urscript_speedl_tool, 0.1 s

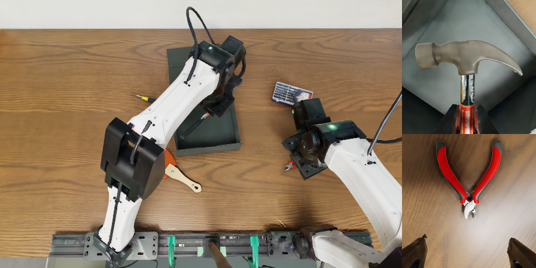R 277 689 165, 15 99 7, 44 -1 -90, 63. L 32 661 305, 4 100 5, 76 0 -65, 10. Camera 789, 0 94 33, 100 0 0

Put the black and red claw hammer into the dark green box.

speedl(in_tool([0.003, -0.007, 0.083, 0.09, 0.03, 0.02]), a=5) # right
rq_move(80) # right
speedl(in_tool([0.041, 0.008, 0.108, 0.01, 0.06, 0.00]), a=5) # left
rq_move(255) # left
